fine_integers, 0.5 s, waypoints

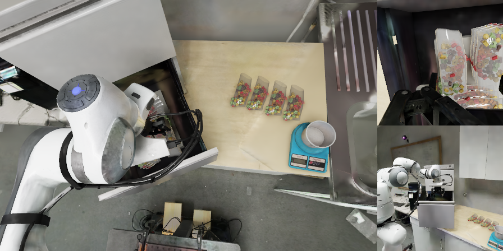R 559 -19 342, 0 -3 -100, -28 96 -3, 82. Camera 438 -208 952, 24 12 -96, 3 -99 -11
55913,-1911,34162,4473,-31078,530,8165

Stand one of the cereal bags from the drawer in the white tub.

59683,-1027,30333,6019,-31529,-182,8144
